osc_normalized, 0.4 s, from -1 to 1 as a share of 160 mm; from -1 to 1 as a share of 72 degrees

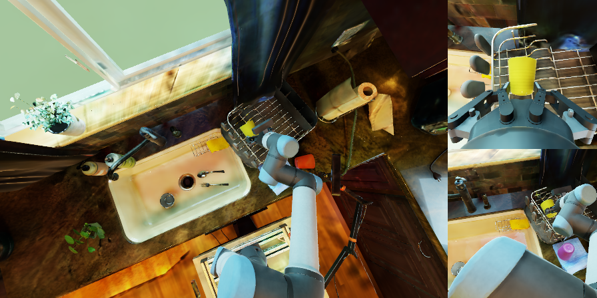R 588 -257 109, 43 12 -89, 14 -99 -6, 54. Camera 462 -41 1032, 13 -5 -99, -40 -92 0

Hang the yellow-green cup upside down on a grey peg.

[-0.065, 0.030, 0.469, -0.086, 0.012, 0.079, 0.67]
